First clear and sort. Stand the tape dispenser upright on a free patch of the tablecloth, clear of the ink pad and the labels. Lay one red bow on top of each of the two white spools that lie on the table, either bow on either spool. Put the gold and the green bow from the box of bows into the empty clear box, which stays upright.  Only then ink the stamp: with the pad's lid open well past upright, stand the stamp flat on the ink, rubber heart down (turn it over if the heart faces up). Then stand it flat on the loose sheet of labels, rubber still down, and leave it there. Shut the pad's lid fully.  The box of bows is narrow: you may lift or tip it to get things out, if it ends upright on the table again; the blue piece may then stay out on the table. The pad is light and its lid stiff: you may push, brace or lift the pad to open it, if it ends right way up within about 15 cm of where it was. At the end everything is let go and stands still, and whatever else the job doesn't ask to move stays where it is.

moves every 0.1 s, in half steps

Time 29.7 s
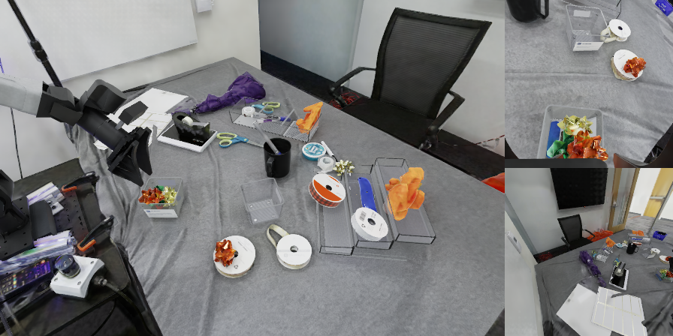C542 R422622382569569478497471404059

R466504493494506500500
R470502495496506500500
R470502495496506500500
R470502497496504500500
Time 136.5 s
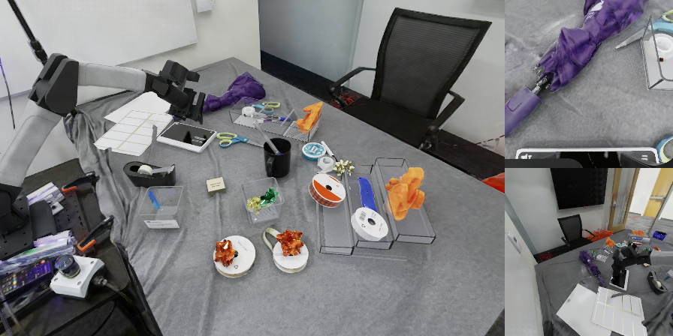C542 R435642481529573561590501456075

R521514550512500494500
R517518536508500496500
R521522538508500496500
R519528538506500498500
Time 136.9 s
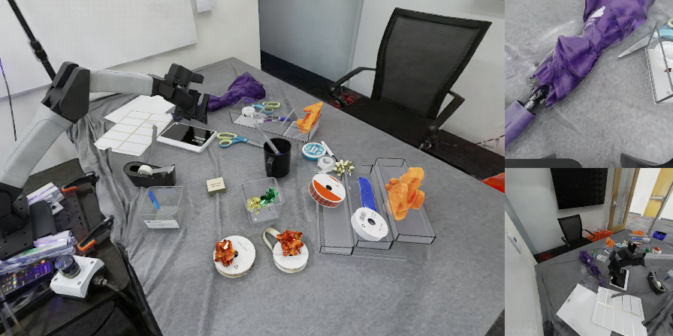C542 R438647487530571563590501456075

R510532526
R502536516
R496524506
R500512506
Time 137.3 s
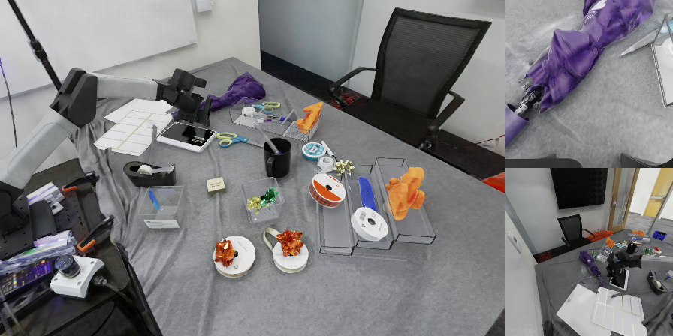C542 R438651489530572563590501456075

R502506506
R502504508
R496504494498500500500
R488506480492500504500
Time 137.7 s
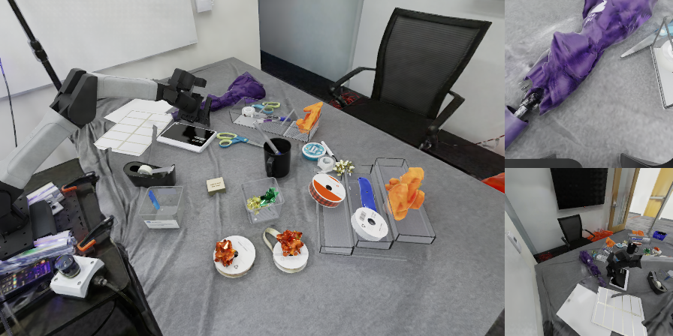C542 R439651489530571564590501456075

R481508464484496508500
R477500452480494510500
R465500425468488513500
R452500405458484519500
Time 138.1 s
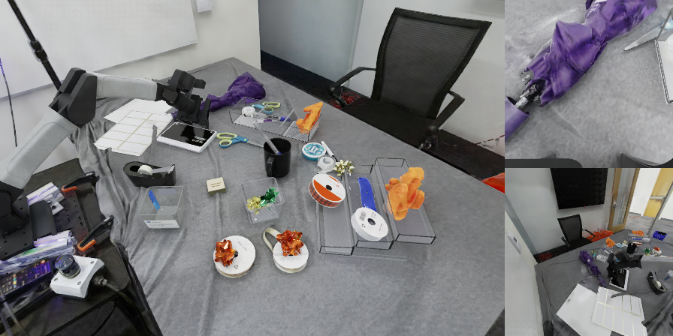C542 R437652486528574561591500458075

R444502385450480523500
R442502371446478525500
R454502389454482521500
R456500383452482521500
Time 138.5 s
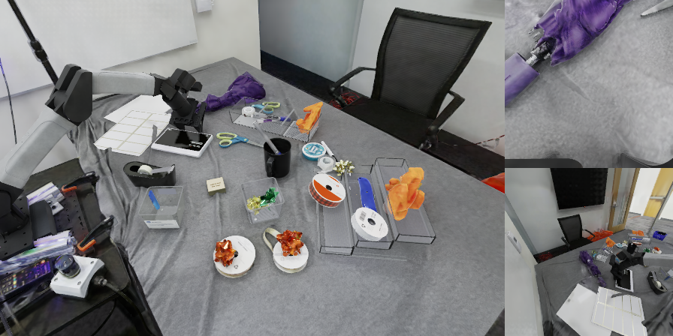C542 R432652476518585550594500466075

R452500377450480521500
R446500367444478521500
R444500357440478521500
R448498367442480519500
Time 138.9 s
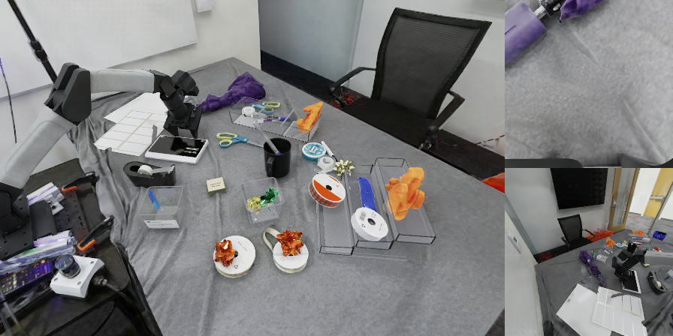C542 R427652466509593536597500475074

R454498375446482517500
R458498385452484515500
R462498389456486513500
R462498385464490513500
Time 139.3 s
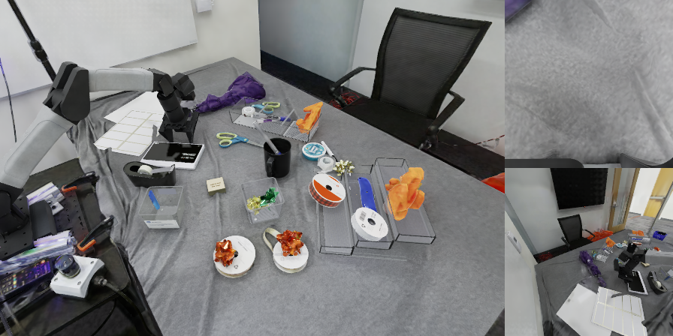C542 R424653457506597524598499482074

R464498379468494511500
R470498395474496512500
R500500500500500500500
R500500500500500500500
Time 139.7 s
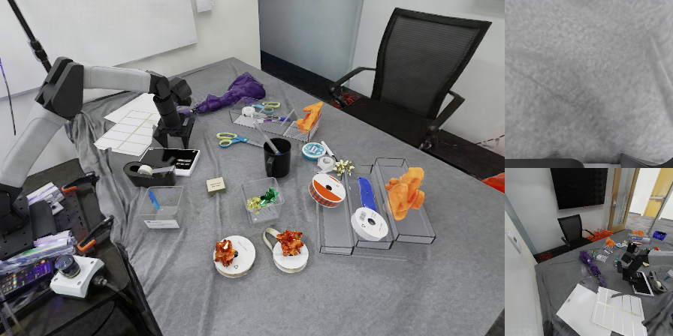C542 R421653450503598518599500483073

R500500504
hold
R500496488498500502500
R496492478496498504500
R493490466494498504500
R489488454492496504500
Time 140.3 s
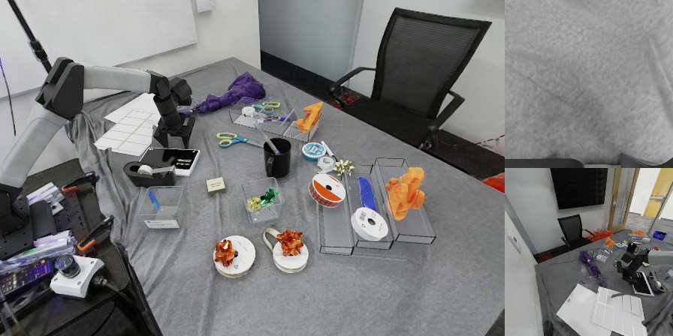C542 R422653450503598518599500483073

R489478450490496506500
R489468448488498506500
R491454454488498506500
R491438456486498506500
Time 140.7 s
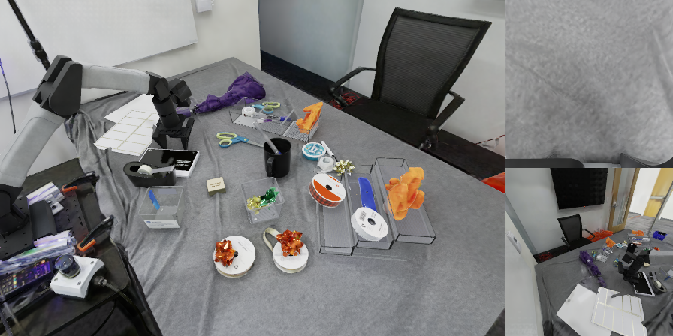C542 R421653448502599517599501484073

R491420450486500506500
R493402446486500504500
R493390436486500502500
R493380426486500502500
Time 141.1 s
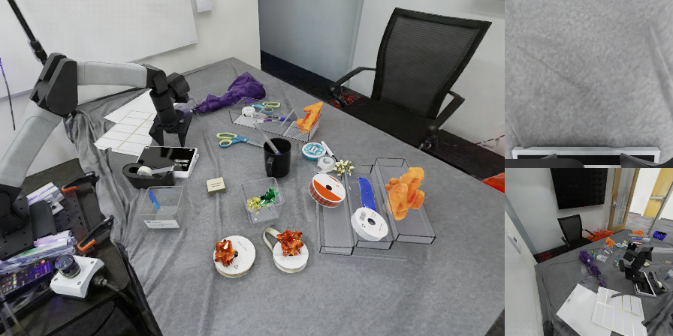C542 R420646446501599514599502484073

R492380412484500502500
R492384400484500502500
R488398386482500504500
R484412376482500504500
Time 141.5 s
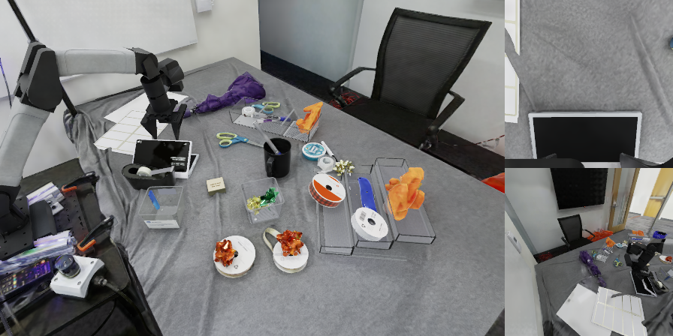C542 R419632439501599514599501484073

R484438386482498504500
R484462400484498504500
R485478422486498504500
R487480444492498502500
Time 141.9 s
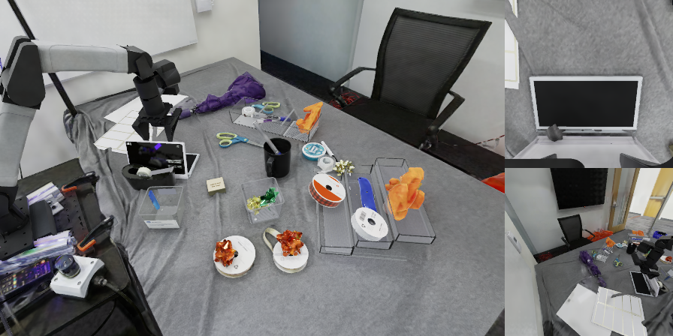C542 R418628427499600507599502483073

R493472460
R493474460
R495474462
R495476466
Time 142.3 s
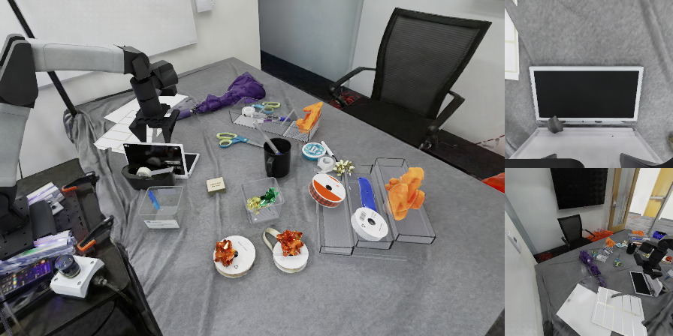C542 R417628423499600506599502483073

R496478474
R498478478
R498478482
R498478482
R498478482
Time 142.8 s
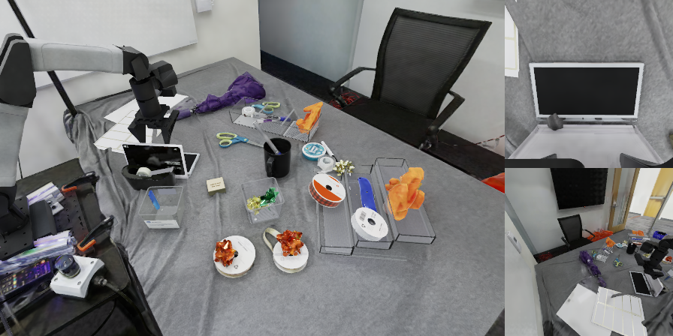C542 R417627422499600506599502484073

R498478482
R500480486
R500482492
R500486498
